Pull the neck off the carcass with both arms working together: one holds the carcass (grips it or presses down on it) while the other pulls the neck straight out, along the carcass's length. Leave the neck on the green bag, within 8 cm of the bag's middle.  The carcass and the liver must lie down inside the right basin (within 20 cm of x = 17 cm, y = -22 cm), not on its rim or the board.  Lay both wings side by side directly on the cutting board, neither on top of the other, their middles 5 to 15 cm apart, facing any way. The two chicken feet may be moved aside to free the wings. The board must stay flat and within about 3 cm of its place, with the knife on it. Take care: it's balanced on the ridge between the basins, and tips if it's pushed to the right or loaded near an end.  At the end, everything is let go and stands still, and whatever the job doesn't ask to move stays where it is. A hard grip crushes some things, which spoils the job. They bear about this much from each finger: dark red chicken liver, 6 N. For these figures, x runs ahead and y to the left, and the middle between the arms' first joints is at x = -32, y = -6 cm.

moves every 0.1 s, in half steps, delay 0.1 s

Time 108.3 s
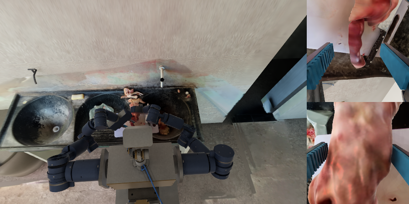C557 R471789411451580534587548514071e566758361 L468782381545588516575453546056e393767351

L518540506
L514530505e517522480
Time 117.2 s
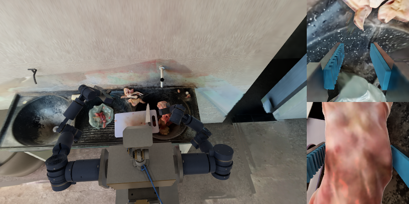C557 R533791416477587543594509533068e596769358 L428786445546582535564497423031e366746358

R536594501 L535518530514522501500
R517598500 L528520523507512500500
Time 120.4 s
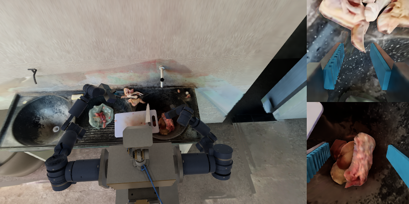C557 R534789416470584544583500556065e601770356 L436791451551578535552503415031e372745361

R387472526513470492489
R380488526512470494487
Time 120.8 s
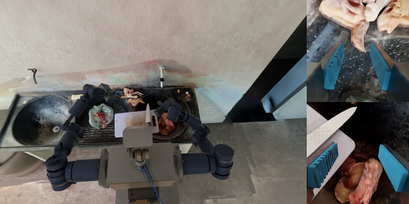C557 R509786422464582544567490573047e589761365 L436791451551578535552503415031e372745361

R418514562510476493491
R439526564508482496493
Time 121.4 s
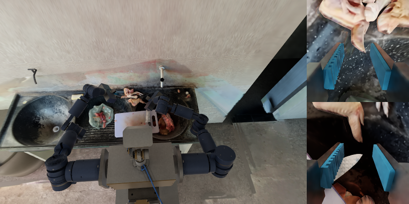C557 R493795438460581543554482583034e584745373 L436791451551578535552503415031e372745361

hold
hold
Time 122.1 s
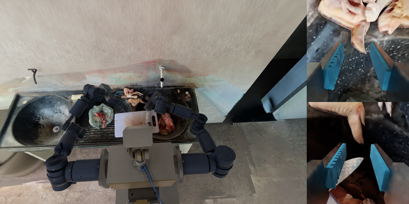C557 R492797439462582542555484582027e582743373 L437793452551579534552503414031e374744362

R484530518 L525526513500504500500
R485534517 L521526513
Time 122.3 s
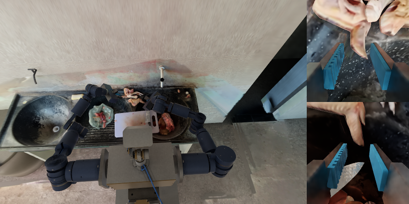C557 R491800441462583542556484582027e580741373 L439795453551579533551504414031e376744362

R484534515 L517524510
R487526515 L516520509
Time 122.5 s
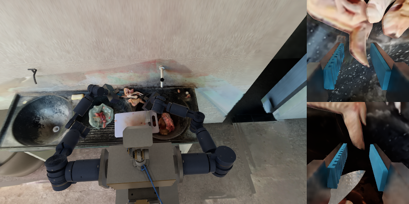C557 R489805443462582542556484581027e577739374 L442799454551579533550503414031e380743363

R489520512 L514516508
R491516509 L508508503
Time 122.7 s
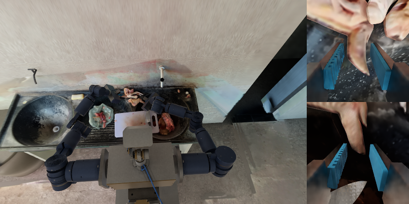C557 R488807444462582543556483581027e575739373 L443801455552579533550503414031e381743364

R494512505
R498506503497498498473 L500500500500500500468
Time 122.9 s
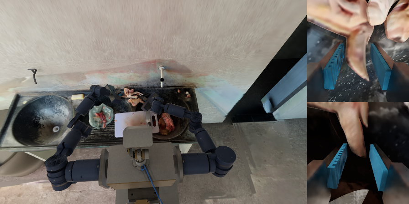C557 R487808445462582543556483581027e574739373 L443801455552579533550503414031e382743364

R499502502497498498473 L500500500500500500468
R499500502497498498487 L500500500500500500480
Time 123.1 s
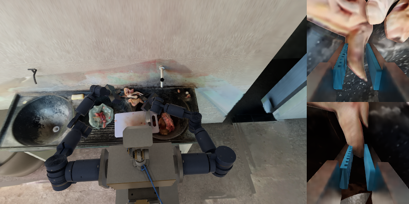C557 R487808445462582543556483581013e574739373 L443801455552579533550503414021e382743364

R499500502497498498487 L500500500500500500480
R499500502497498498487 L500500500500500500480
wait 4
R500500500500500500490 L488494499
L475490497
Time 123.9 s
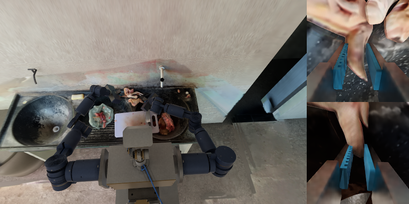C557 R487808445462582543556483581013e574739373 L443800455552579533550503413021e381743364

L469478492
L465466487
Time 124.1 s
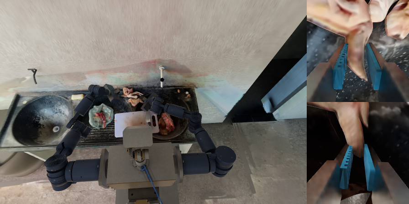C557 R487808445462582543556483581013e574739373 L440797455552579533549504413021e378743363

L475452470
L486440455
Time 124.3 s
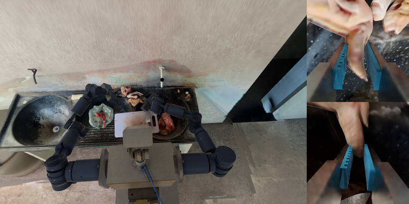C557 R487808445462582543556483581013e574739373 L437792452552578534550504413021e374744362

L504458424492524501490
L515484397482546501490
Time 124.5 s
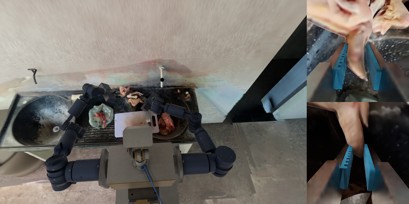C557 R487808445462582543556483581013e574739373 L437788444554580527543502410021e371743361

L526492383477552501490
L528494380479552502490
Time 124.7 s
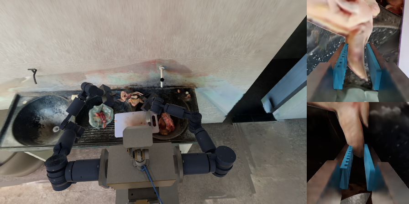C557 R487808445462582543556483581013e574739373 L439787431557582509525494403021e371741362

L527498381479550502490
L525500384479550502490e539498511
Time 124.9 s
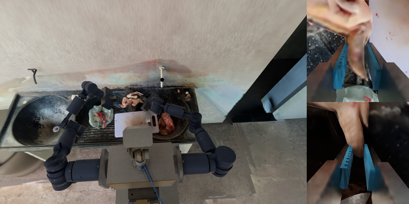C557 R487808445462582543556483581013e574739373 L442787418556582492506486401021e373740363

L521518414484534501490e529520501
L516534440492518501490
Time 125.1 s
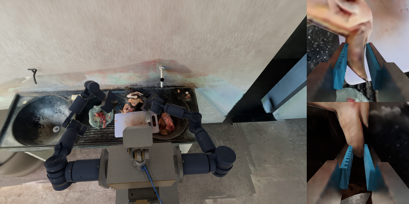C557 R487808445462582543556483581013e574739373 L445787408554581479491481402021e376741363

L509542464497508500490
L503544482
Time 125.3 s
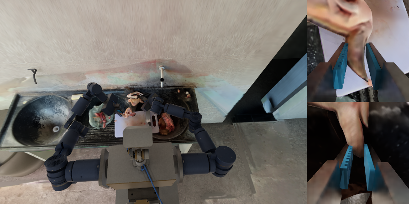C557 R487808445462582543556483581013e574739373 L446792404553581475488479403021e377744362

L503536492
L501526498
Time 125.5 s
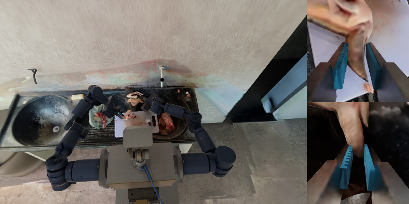C557 R487808445462582543556483581013e574739373 L446796403553581475488479403021e376747361

L500512500
hold
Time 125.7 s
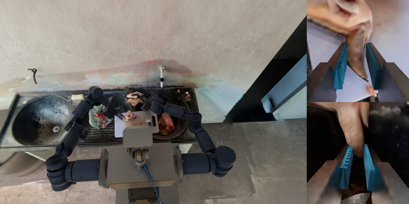C557 R487808445462582543556483581013e574739373 L446797403553581476488479403021e376747361

hold
hold
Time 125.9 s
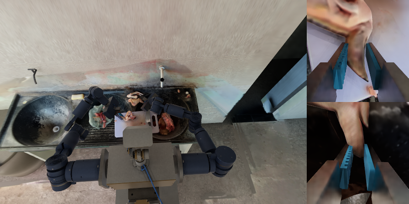C557 R487808445462582543556483581013e574739373 L446797403553581476488479403021e376747361

L500500500500500500516
L500500500500500500516
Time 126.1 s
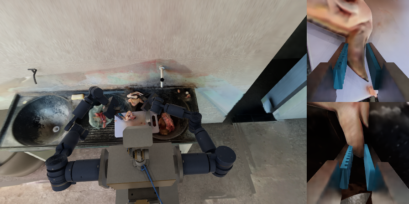C557 R487808445462582543556483581013e574739373 L446797403553581476488479403027e376747361

L500500500500500500509
hold
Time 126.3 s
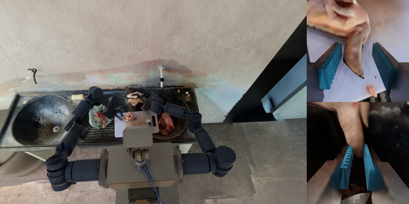C557 R487808445462582543556483581013e574739373 L446797403553581476488479403037e376747361

hold
hold
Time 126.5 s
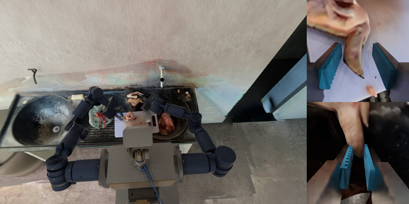C557 R487808445462582543556483581013e574739373 L446797403553581476488479403037e376747361

R505488494 L496490502
R510476490 L493478502
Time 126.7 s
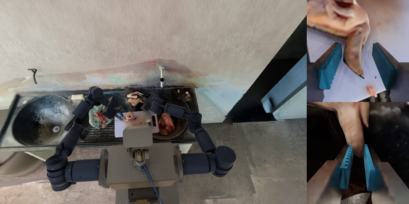C557 R487808444462582543556483581013e575739373 L446797403553581476488479403037e376747361

R518452479 L484454508
R524432468 L476434512
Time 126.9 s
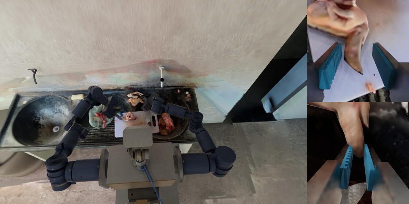C557 R489803442462582543556483581013e578739374 L445793404553581475487479403037e376744362

R506436438499500494490 L456438527
R486444413499500492490 L436450540
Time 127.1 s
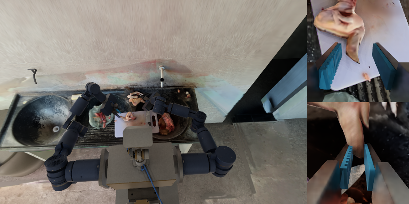C557 R491796436464583543556483581013e580739374 L440786406553581475487479403037e375739364

R475448395500500490490 L434462543
R470450389500500490490 L437474543
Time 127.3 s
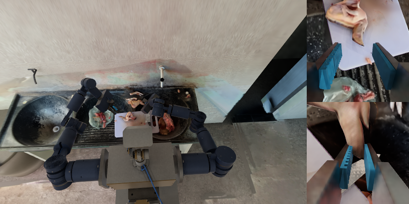C557 R488790425467584543556481581013e578739374 L432782411553581475487479403037e374732365

R478466380498498489490e448526480 L455482531
R489482373498500489490e445538470 L474486518
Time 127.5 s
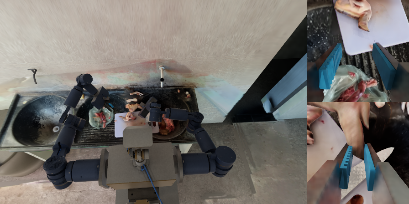C557 R485785413471585543555479581014e573741372 L427780415553581476488479403037e375726367

R492494375497500490490 L489492509e513488502
R496502380497498490490 L499496502
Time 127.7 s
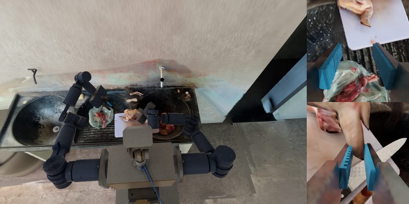C557 R485784399474587542555478581014e568744369 L425779416553581476488479403037e376724367

R499524413499500492490e460556456
R501544441e474570451
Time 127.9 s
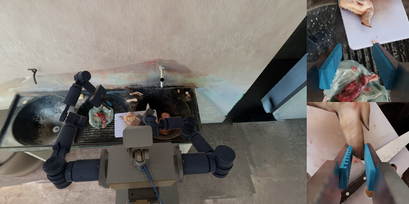C557 R485786389477588542553476581014e564749365 L425779416553581476488479403037e377724367

R500550466
R501550486
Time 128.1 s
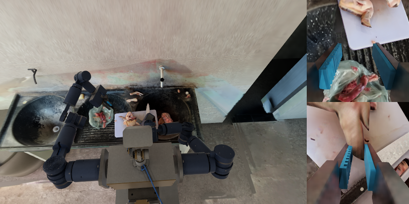C557 R484792384477588541553476581014e563754362 L425779416553581476488479403037e377724367

R501536496
R502524501e503528482
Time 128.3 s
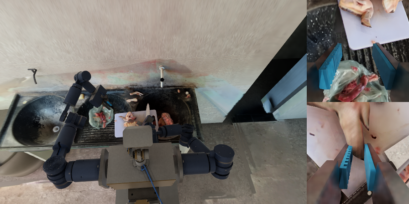C557 R485796384477588541553476581014e563757360 L425779416553581476488479403037e377724367

R502512501e501522486
R500504497
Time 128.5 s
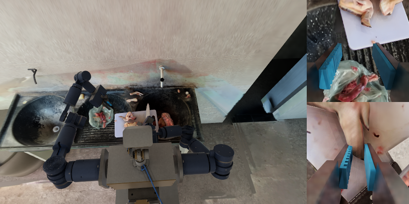C557 R485798384478588541554476581014e564759359 L425779416553581476488479403037e377724367

hold
hold
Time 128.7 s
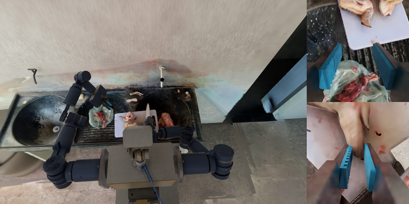C557 R485798384477588541554476581014e564760359 L425779416553581476488479403037e377724367

R500500500500500500521
R500500500500500500521
